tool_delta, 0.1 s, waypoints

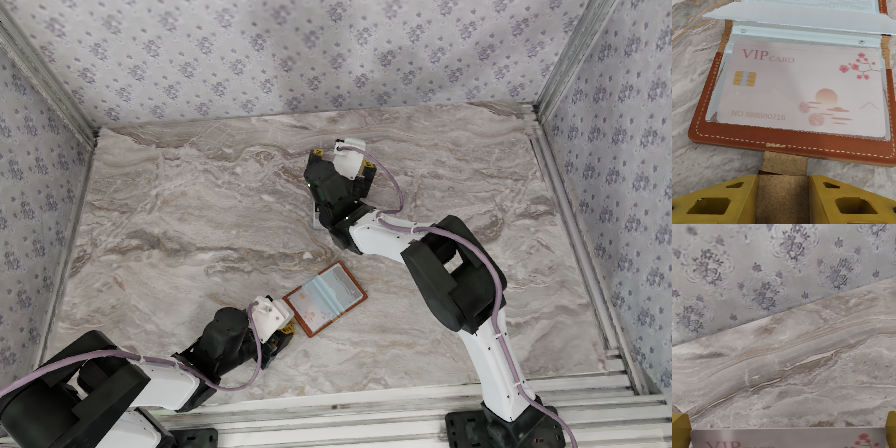R -1 797 581, 8 32 94, 97 20 -15, 84. L -120 899 253, 58 61 54, 68 0 -73, 20. Camera 913, -2 88 47, 100 2 0

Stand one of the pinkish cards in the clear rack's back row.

R495502501501499499494 L500500500500500500497
